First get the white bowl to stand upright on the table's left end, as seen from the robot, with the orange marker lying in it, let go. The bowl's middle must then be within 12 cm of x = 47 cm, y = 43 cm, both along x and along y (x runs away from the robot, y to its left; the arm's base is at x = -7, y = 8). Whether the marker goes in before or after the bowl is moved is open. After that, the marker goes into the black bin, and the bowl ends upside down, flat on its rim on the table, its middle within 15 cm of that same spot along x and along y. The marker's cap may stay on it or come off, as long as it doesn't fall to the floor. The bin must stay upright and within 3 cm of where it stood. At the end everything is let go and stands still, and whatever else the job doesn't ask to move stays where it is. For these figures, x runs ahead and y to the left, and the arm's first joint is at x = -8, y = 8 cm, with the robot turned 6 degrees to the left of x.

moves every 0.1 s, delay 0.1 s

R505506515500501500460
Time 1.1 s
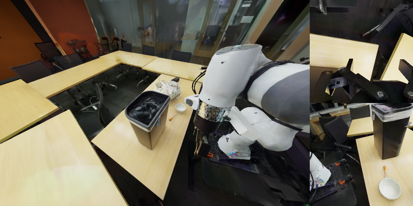C545 R545596284499597476468477408085e666531310

R510512530500502500460
R518522554500504501462
R524528574500505502472
R530531586501506503482
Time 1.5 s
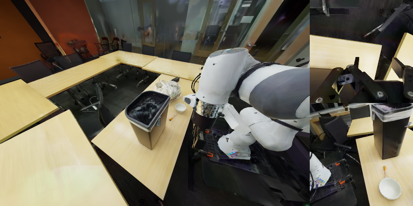C545 R546600292500597475465476409058e667531311

R534533588501506504491
R535533586501506504500
R535533584502505504500
R535533584502505504500
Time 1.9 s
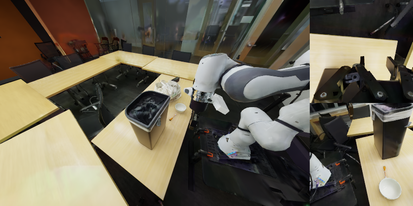C545 R555611321496597474458475413044e674533311

R534533583502505504500
R533533583501505503500
R532533583501505503500
R531533583501505503500
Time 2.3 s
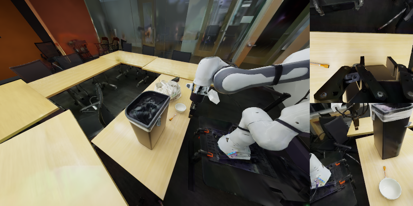C545 R563620343493596475454474415044e676533312

R529534584502505502500
R529535585502505501500
R528536586501505500500
R528536587501504500500
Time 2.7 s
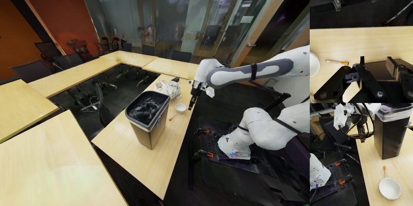C545 R573631370487596476448473419044e672532315

R527535589501504500500
R526534591501504500500
R525533591501505499500
R523534591500505500500
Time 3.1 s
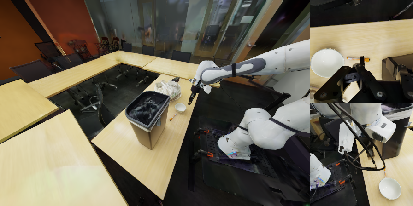C545 R581640391485596477445472421044e663531322

R522534592500505500500
R522535593500505500500
R522536595500505500500
R519545590500504500500
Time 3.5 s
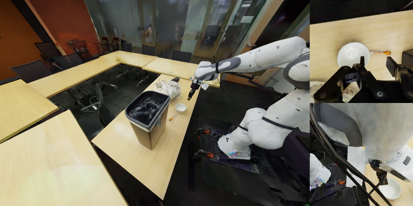C545 R590651418481596478439471426044e645534335

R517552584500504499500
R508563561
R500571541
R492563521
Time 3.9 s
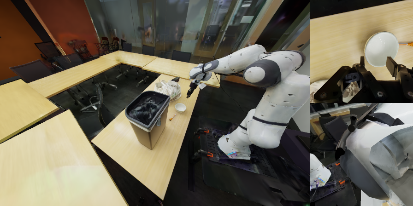C545 R595667437481596479435471429044e629542348

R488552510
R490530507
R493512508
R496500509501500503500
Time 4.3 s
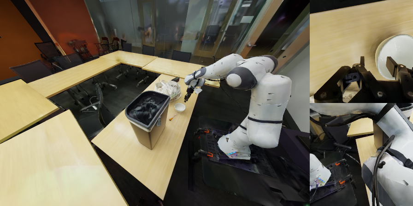C545 R593681437484596477435472429044e621549355

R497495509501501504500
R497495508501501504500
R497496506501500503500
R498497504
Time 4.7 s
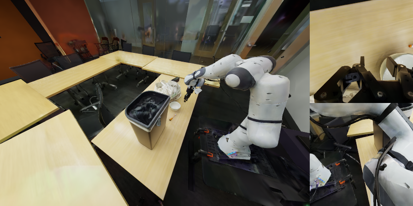C545 R593681439482596478435472429044e620549356

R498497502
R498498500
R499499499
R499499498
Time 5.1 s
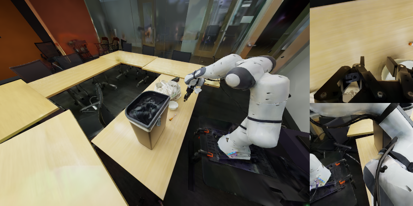C545 R592681440481596479436472429044e621549356

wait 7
R501500498
R495501496500508500500
R489501494500516500500
R479501491500527500500
R471501488500535499500
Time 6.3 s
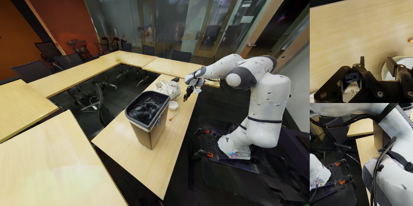C545 R590681439478596480431471434044e621549355

R466501486499541499500
R465501484499543499500
R465503484499544499500
R466504485499544499500
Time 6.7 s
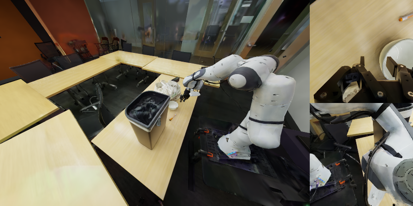C545 R580681437473596490411471465044e619547351

R470514488499536499500
R475524491499528499500
R482532495499517499500
R488539501500510498500
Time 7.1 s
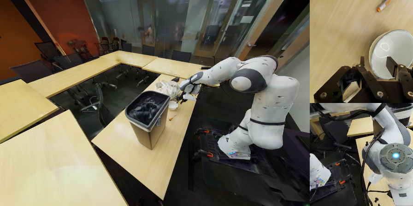C545 R570685432470595499405470498044e615547347

R492538505500506498500
R493534508500503498500
R494524510
R495515512
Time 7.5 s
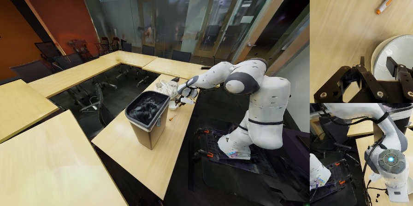C545 R569693430471596500404471503044e612551349

R496509512
R496507511
R497506509
R497507508
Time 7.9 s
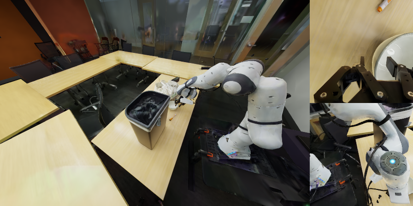C545 R568694431471596500404471504044e610552350

R497507506
R498506505
R499504503
hold
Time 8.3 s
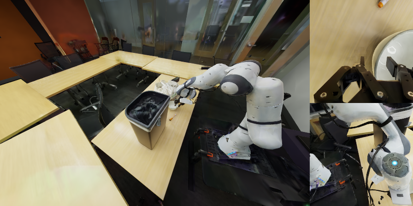C545 R568696433472596501404472503044e609554351

hold
R500498498
R500497498
R500497498
R500497498
R500498498
R500498498
R500498498
R500498498
R501496498500500500460
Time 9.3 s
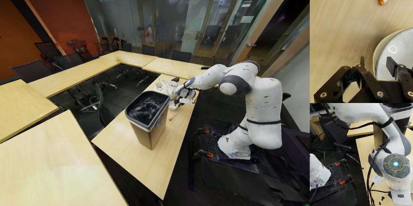C545 R568697433472596501404472503044e608554351

R502495498500500500460
R503494499500500500460
R504494499500500500469
R505496498499500500478
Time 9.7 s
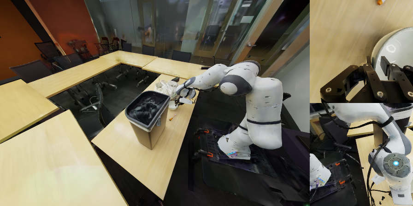C545 R567695434471596502404471503017e609554351

R505498497499500500488
R505498497499500499495
R503498498
R506489497
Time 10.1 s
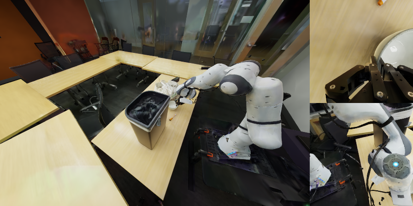C545 R568696433471596501404471503005e609553351

R509480495
R513468484
R515458473500499500496
R509463450500497500496
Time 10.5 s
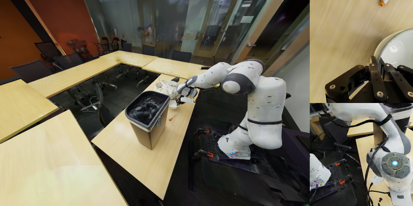C545 R571691433472596501404472502005e613550348

R503471431499495500496
R499481417500494500496
R498488413501494499496
R498491413502494499496
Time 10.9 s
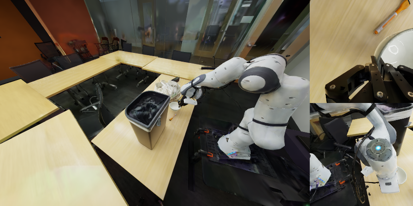C545 R571685412471596497405470495005e621541340

R497492414502494499496
R497491417502494500496
R496490418503494500496
R495489420503494501496
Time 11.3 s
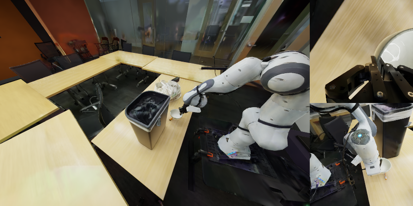C545 R569685386472596493405472486005e629536331

R494489420503494501496
R489489422503494501496
R485490423502495502496
R479491425502495502496
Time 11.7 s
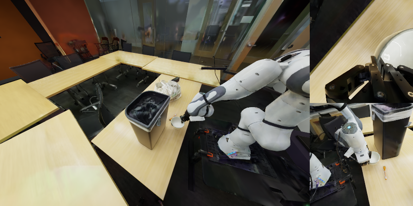C545 R567684364474596491407473478005e635533325

R474492427502495502496
R468494430503495502496
R463495431503495502496
R458497434502495501496
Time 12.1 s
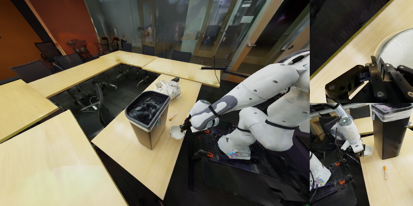C545 R559683338474596488410472467005e636532318

R452499436502495501496
R445501439502495501496
R441504441503494501496
R439507441503494500496
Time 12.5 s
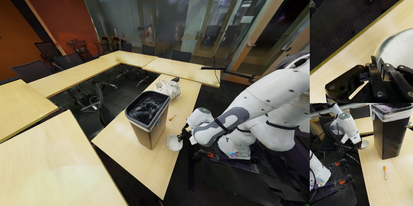C545 R549681319474596486413471460005e633533314

R438508440503494500496
R437509438502495500496
R437510436502495500496
R442520442501495500496
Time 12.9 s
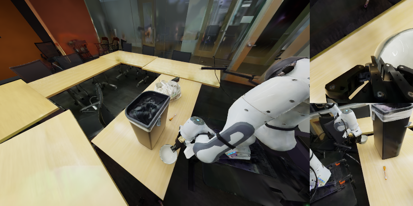C545 R532681298475596485418471451005e623537309

R447530448501496500496
R461537467
R472541481
R481535491
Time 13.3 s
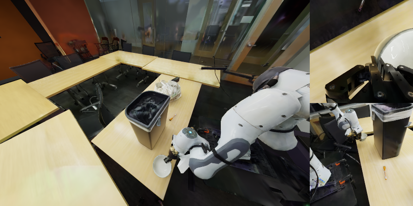C545 R522688286477596484420472446005e613542304

R485528496
R487517498
R488509498
R489505498
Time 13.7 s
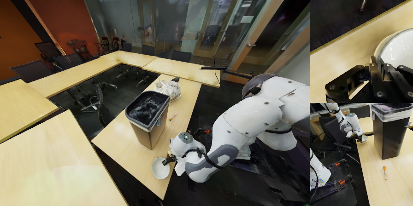C545 R521694286478596485420473447005e607546302

R490503497
R491503497
R493504497
R495504499
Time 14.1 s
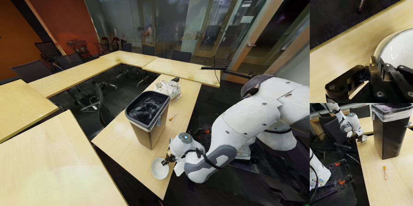C545 R520694285477596485419472448005e606547302

R497503500
R499502501
hold
hold
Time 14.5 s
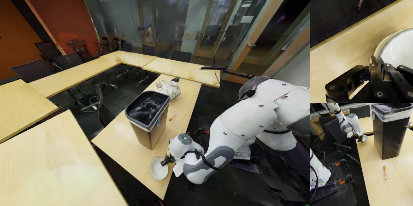C545 R518695285476596485419472448005e604548302

R501498500
R501498499
R501498499
R501498499
R501498500
R501498500
R501498500
R501498500500499500534
R501498500500499500534
R501498500500499500532
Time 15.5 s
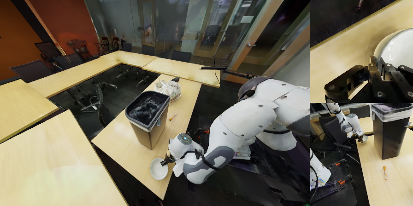C545 R518695285475596485420471448016e604548302

R503500500500500499523
R506492504500500499514
R509482507500500498505
R512464513
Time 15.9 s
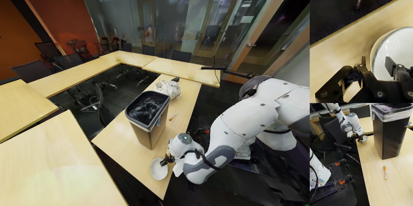C545 R517693285474595485420470448040e607546303

R516449517
R525444528500502497500
R534445538499503496500
R545461556499506494500
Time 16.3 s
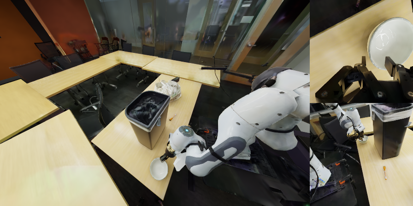C545 R518681291474595485421470447039e615541305

R552475570499508493500
R555488579500511492500
R555495583500513492500
R553498583500515493500
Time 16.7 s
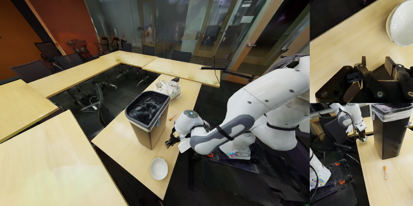C545 R529672312477596486415474454039e629534313

R551499582499518494500
R550499581499521495500
R548500581499523495500
R547500581499525496500
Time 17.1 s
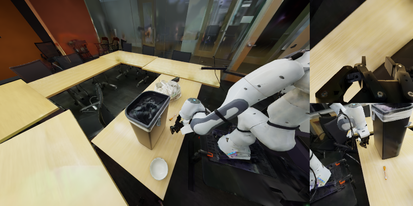C545 R544673342480597491407478472039e638532321

R546500581498527496500
R543499582498533494500
R541499582498539493500
R533497574498545490500
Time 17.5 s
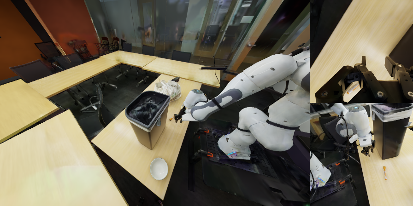C545 R557673367481598496402481502039e642532325

R524495567498549488500
R511499559498552486500
R502506556498553484500
R487526552498543485500
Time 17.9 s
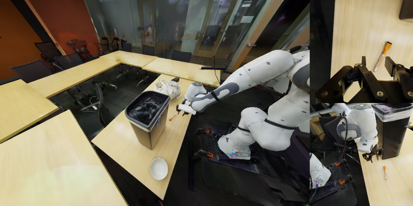C545 R563670384488599499414490549039e639533328

R475544551499533487500
R472551542500521489500
R472552533501512491500
R479539521501507493500
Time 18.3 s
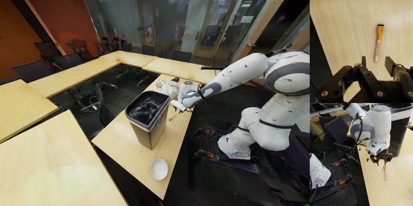C545 R559677394495600500427497569039e627537331

R486524514501505496500
R491512511501504498500
R494505508500503499500
R496502507500503500500
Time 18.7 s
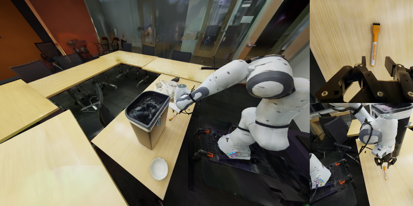C545 R555685397500600500429500570039e616542334

R497503505
R498504504
R499505502
R499504500
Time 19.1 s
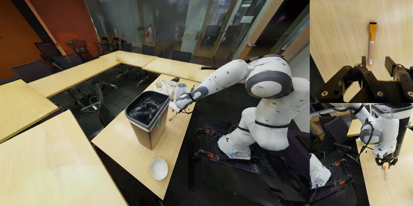C545 R554685399499600500430499572039e615542334

R499502500
hold
hold
R501498499
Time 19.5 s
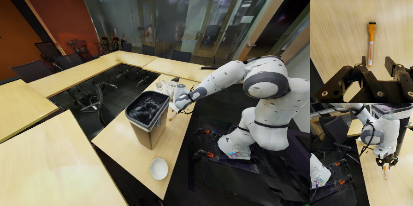C545 R554686399500600500431499572039e614543334

R501499499
R501499499
R501499499
R501499499
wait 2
R500506499
R500514499
R499527498
R498538499
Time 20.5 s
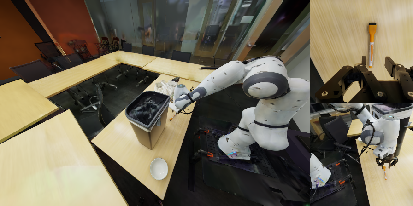C545 R554687398500600499432500573039e613544335

R496544502502497500500
R496546504502497500500
R495538507502497500500
R495529508502497500500
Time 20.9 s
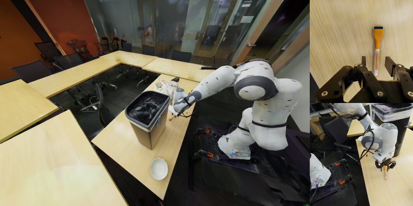C545 R554697396501600498432502573039e608548337

R495518509503497501500
R495510508503497501500
R496505507502498502500
R497503506502498502500
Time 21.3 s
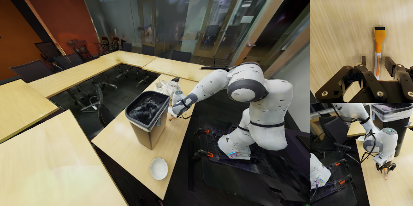C545 R554702397502600498432502573039e604551339

R497503505502498502500
R498504505502497501500
R499504504502498501500
R500504502
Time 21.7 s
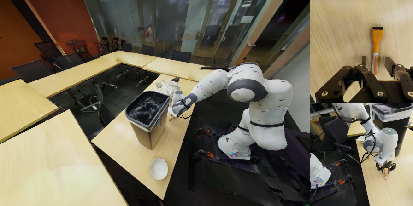C545 R553702398500600500431501572039e604552339

R500503501
hold
hold
hold
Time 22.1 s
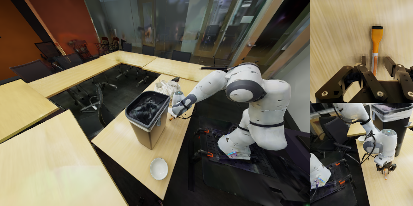C545 R553703398500600500430500572039e603552339

hold
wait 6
R500498500500500500461
R500498500500500500461
R501498500500500500465
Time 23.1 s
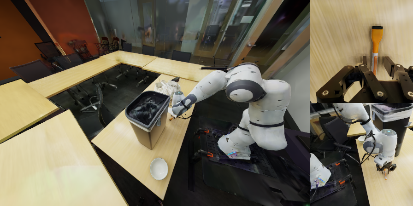C545 R553703398500600500430500572026e603552339

R501498500500500500474
R501498500500500500484
R501498500500500500491
R501499500500500500491
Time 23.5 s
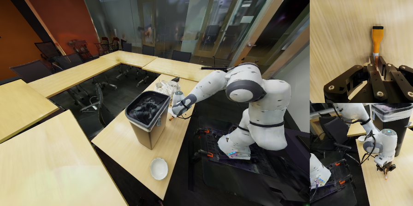C545 R553703398500600500430500572010e604552339

R501499500500500500491
R508489496
R515478493
R527461486
R535447480
R540438471499498499491
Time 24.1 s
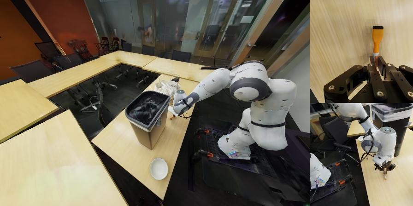C545 R557696398499600502430498572010e611547336

R542434464498497499491
R534438449498489499491
R526442437498482499491
R506458421498469500491
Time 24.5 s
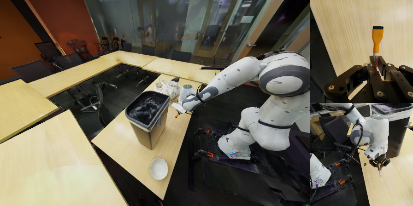C545 R565681391500600502425499566010e626537331

R491471411499459500491
R477484407499455500491
R469493407500454499491
R464496412500461498491
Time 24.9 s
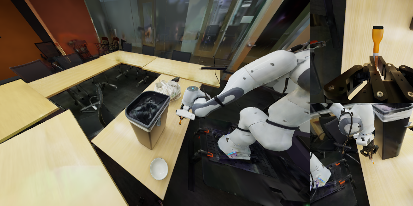C545 R560671363498600500404498527010e643532324

R460496417501468498491
R455494421501481498491
R450492423501491498491
R445493425505493499491
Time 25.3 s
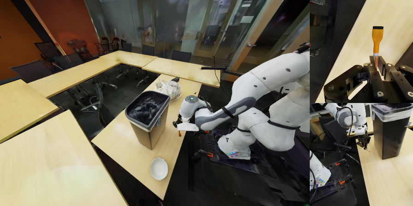C545 R548669337497600500400497500010e641531320

R441495425509492500491
R440499425516483502491
R439501427522476503491
R442503433525470505491
